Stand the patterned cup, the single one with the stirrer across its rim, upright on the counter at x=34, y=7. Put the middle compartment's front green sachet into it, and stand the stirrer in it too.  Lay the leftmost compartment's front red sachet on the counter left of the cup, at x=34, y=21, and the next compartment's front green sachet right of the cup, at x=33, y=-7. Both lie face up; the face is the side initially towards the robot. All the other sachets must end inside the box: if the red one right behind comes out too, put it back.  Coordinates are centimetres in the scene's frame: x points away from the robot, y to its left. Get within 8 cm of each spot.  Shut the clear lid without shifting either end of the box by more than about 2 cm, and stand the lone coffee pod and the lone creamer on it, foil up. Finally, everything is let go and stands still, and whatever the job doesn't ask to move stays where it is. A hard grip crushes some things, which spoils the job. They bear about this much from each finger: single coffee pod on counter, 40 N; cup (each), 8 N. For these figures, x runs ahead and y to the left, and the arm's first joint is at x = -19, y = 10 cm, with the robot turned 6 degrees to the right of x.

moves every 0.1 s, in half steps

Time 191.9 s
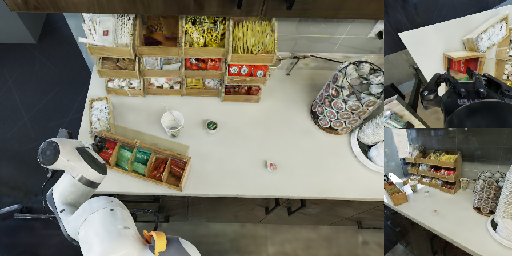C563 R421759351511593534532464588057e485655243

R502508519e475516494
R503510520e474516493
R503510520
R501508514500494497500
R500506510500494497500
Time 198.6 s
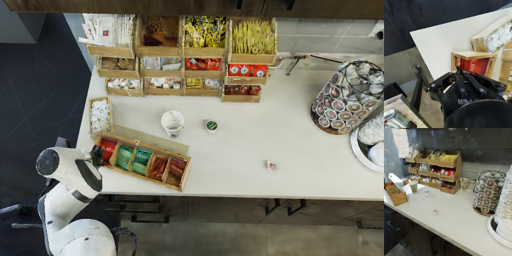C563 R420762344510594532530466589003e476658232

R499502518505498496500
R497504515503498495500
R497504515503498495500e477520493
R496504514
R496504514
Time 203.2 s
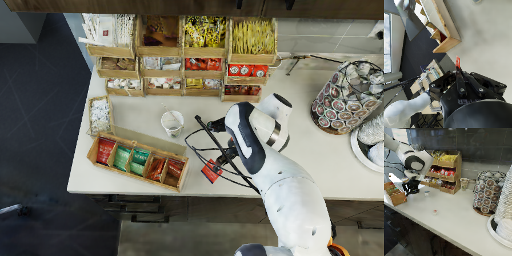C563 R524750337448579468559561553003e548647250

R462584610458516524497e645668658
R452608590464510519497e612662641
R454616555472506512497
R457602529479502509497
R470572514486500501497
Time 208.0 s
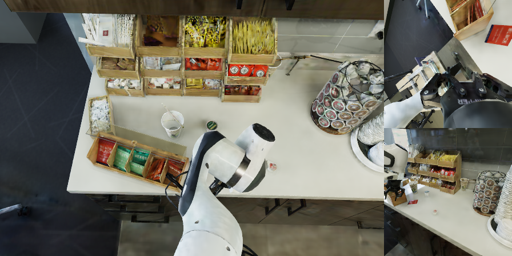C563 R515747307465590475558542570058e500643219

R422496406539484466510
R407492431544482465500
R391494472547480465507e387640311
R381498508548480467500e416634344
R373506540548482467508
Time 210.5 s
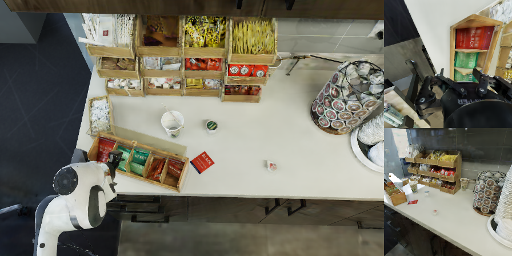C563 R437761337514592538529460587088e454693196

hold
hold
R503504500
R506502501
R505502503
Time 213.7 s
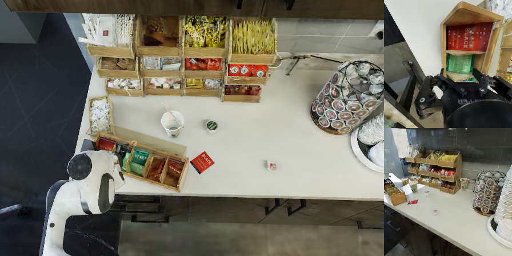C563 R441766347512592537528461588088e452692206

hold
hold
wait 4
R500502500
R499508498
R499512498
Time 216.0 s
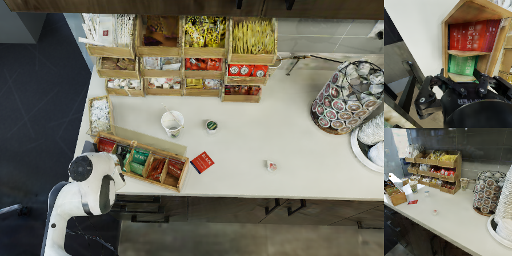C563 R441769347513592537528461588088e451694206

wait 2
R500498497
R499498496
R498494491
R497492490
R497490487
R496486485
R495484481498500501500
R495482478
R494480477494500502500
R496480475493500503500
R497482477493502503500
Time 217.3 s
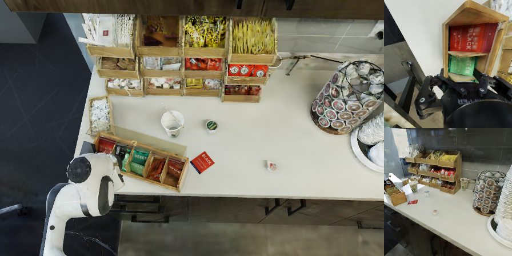C563 R440767347512592538527460588088e452694205

R500484477491502502500
R500486477491502502500
R501488479493502501500
R501488479493502501500
R501488479493502501500
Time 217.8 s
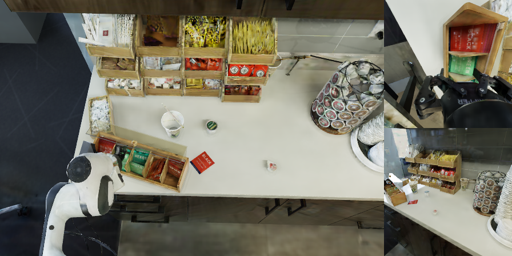C563 R439767346511592537528461588088e452693205

R502490480
R502492486
R501496492
R502500496
hold
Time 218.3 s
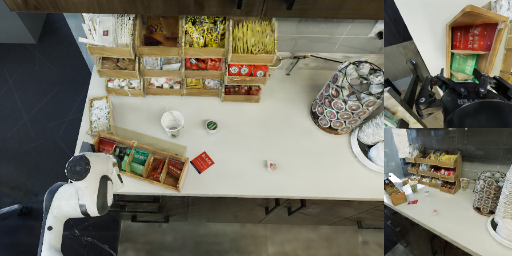C563 R439765343511593534528464589088e453691204

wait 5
R500502503
R500502503
R500502503
R500502503
R500502503
hold
hold
hold
hold
R500500500
R498496497498500501500
R498494494496500501500
R495492491494500502500
R494488487490500503500
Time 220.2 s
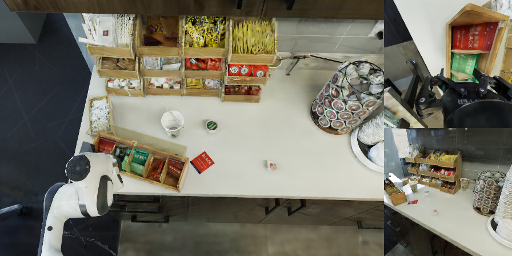C563 R440765343511593534529464589088e453691204

R493486485488500504500
R492484481487500506500
R491482482485500507500
R491480482483500508500
R488478482485500510500
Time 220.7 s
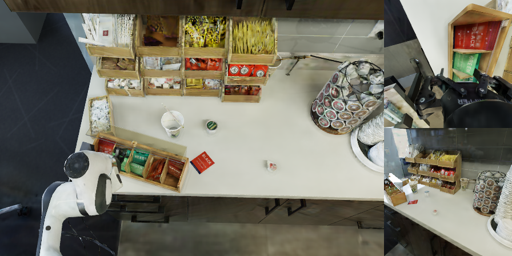C563 R439765341512595529529469591088e453690204

R489478483485498510500
R488476484486498508500
R490478490491498507500
R491480495492498506500
R493482498494500505500
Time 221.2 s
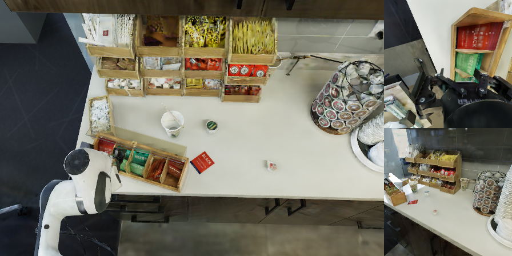C563 R439764339510596525529473592088e454687205

R494484499494500505500
R494484499495500507500
R494484499495500507500
R496486501495500507500
R496488501
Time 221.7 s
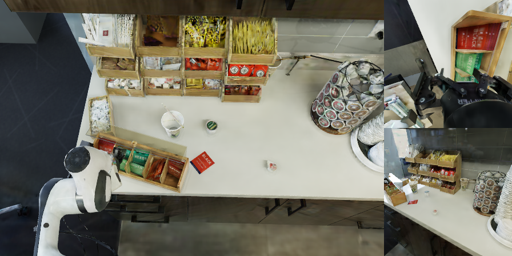C563 R438762338508597524530475592088e454686205

R498494501
hold
hold
R499504498
R500504500
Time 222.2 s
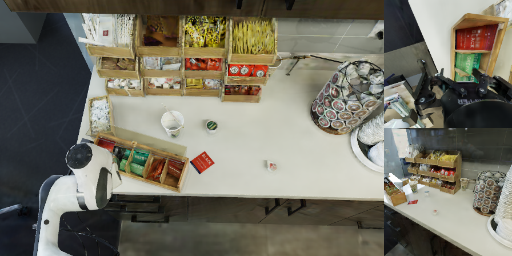C563 R438761338507597522531477592088e455684206

R500504500
R502506499
R502506499
R502504499
R503504500
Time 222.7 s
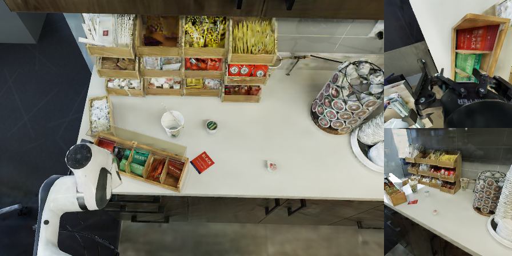C563 R438762338507597522530477593088e455684206

hold
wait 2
R502504503
R501508502502498499500
R498508494
R496506488
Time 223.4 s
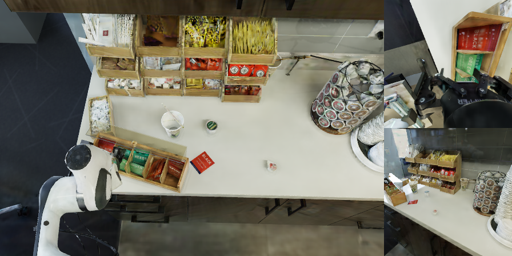C563 R438763338508597522529477593088e455685206

R491504482
R487506474
R488502476501500502492
R489500480501502502492
R494494492501504502477
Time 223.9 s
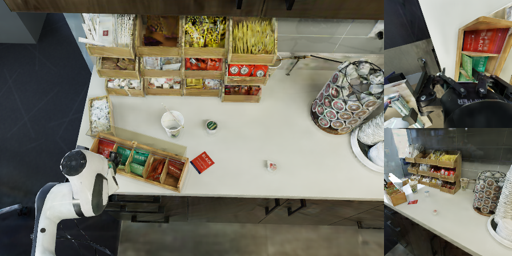C563 R435763334508597522526477594079e455685203

R497488500504504502484
R500488510506506501469
R500486516507506499479
R499486521510506500467
R500486526512506498471
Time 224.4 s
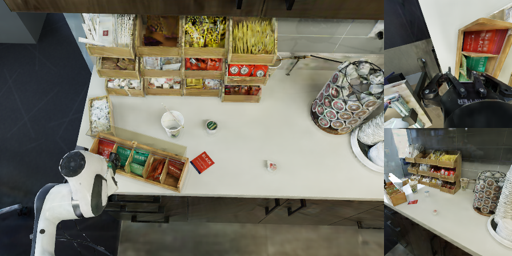C563 R435763334508597523526476593045e455685203

R498488527512504498465
R498488527512504498474
R499490524510504500469
R499488524510504500479
R498490520508506501488
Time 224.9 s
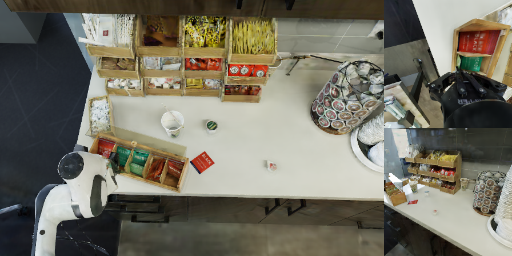C563 R435762337509596528526471592003e455687202

R496492514506506501500
R495498509504504502500
R495498509
R495496507
R495496507
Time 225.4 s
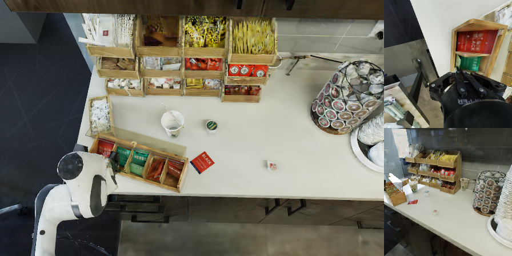C563 R436762338510595529526470592003e454687202

R495496507
R495496507
R495498507
R495498507
R497498505
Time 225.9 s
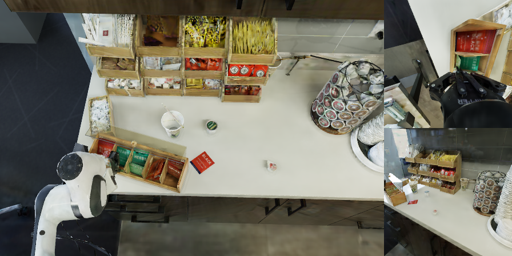C563 R435761338510595530528469591003e454688202

R495498504
R497498502
hold
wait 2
R496478495
R496458488
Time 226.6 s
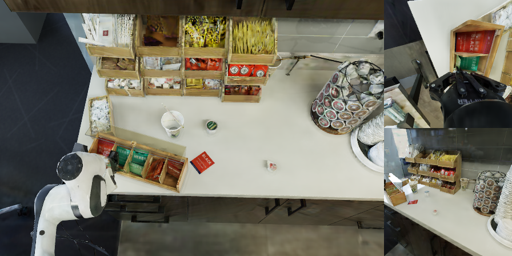C563 R435760339509595531528468591003e454688202

R493440478
R495432465
R487446423493502498497
R479464387493502498497
R501482366490500497497
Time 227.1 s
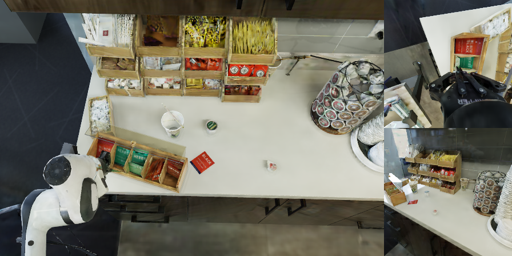C563 R430751335507594532528467590003e456686197

R532494357489500496497e558466390
R602498375486500496497e567454398
R656502394483500495497
R692504408480500498497
R703508412477496500497
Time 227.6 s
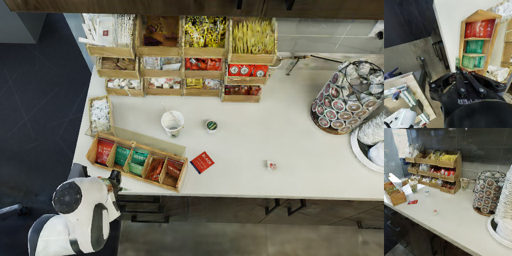C563 R442747317509595531528468590003e464683180

R702510407473494501497
R696514402473492501497
R689514403473490504497
R683516402473490504497
R682518414471490502497e523488481
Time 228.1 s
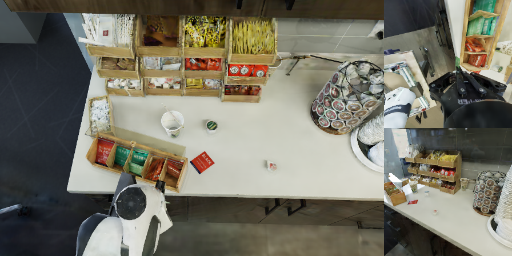C563 R481745305507597522527477593003e473678171

R678520425470488504497e502490509
R676520451467488503497
R676516474464488503497
R672516504458486505497
R662520524451484509497e507372714
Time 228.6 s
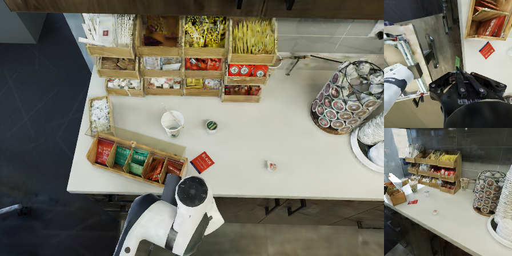C563 R514746301508599508523491597003e471672184

R651524551443484515497e550346762
R641524574438482519497
R633526593436482523497
R619526597439480526497
R576514580454484526497
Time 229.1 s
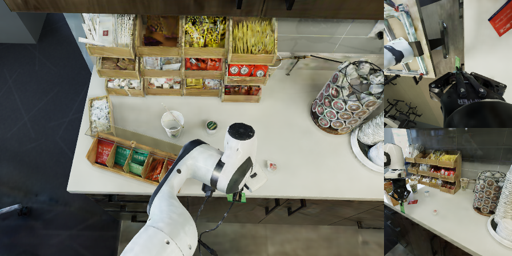C563 R545751314508596475517523596003e482653229

R558506569463486527497
R540494553469488522497
R546494551467486516497e601506614
R547494542469488512497e563530611
R558510551463486509497
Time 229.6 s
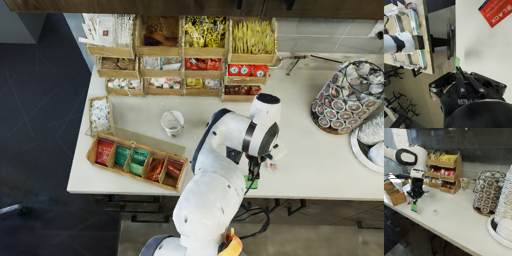C563 R556753328499592461509539592003e504651254

R569526558457484507497
R560556565451484503497
R545584572451484503497
R524592552459486500497
R511588532468488498497
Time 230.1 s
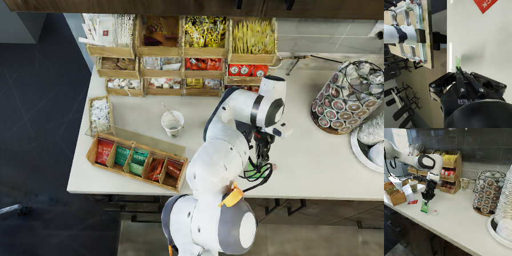C563 R566762341499584446502554584003e511668278

R502556509476492499497
R491524495483494501497
R490520490490498503497
R491520489493498503497
R491520489494500505497
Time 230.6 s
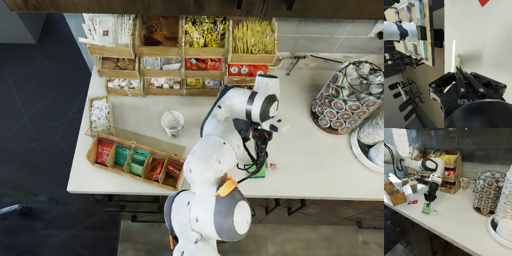C563 R567765343502580441501559581003e511675283

R491520489494500505497
R491520489494500505497
R491520489493500503497
R491520489493498503497
R491520489493498503497
R491520489493498503527
R491520489493498503527
R491518489493498503526
R498510488494498502517
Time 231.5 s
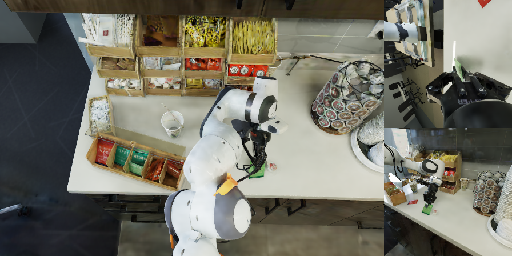C563 R566768342501580439500561580026e511676284

R501500492496500501508
R501492494
R499488496
R498488497
R498490497
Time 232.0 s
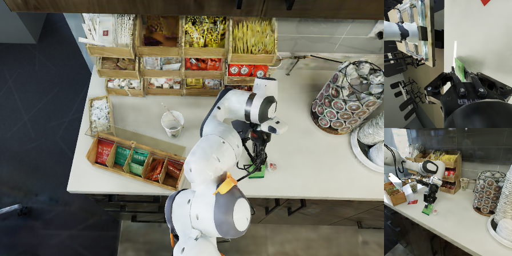C563 R566768342501579438500562579030e511677285

R498494497
R499496496
R499496496
R499480524516500500500
R498462552530500499500
R484422538549508491500
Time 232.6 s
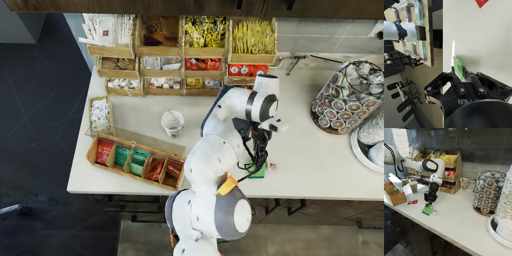C563 R566766344501581441500559581030e511677284

R468388511563514483500
R438382465566520480500
R428420445549516491500e484338313
R421450427540514496500e517356310
R435488432530512499500
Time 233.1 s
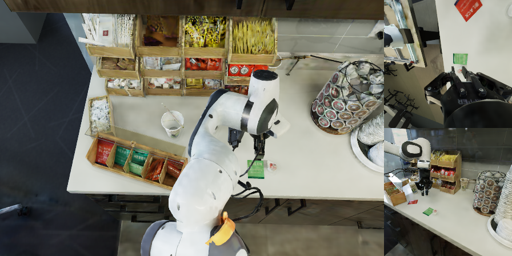C563 R561743344511595472512527596030e503653257

R435502429526510500500
R431514432521508501500
R416518421520506499500
R432518437517504496500
R417512425522506493506
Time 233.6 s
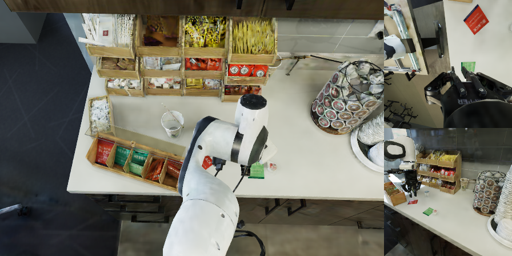C563 R547743330507598481515518597030e500644234

R408504410526508487506
R398494392530508483508
R394486380534508478500
R397480380537508476506
R398480382538510474500
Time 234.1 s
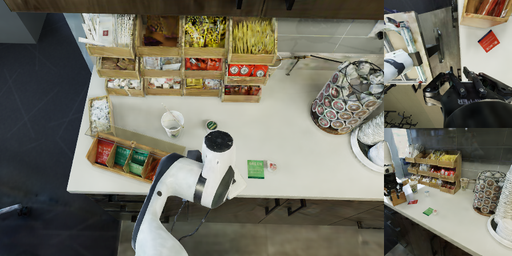C563 R523745310509599491519507598040e482653205

R395480397538510477506e418666263
R390482414538510480500e445674283
R385482446539510482500
R378486472537512483500
R368494505536512484500
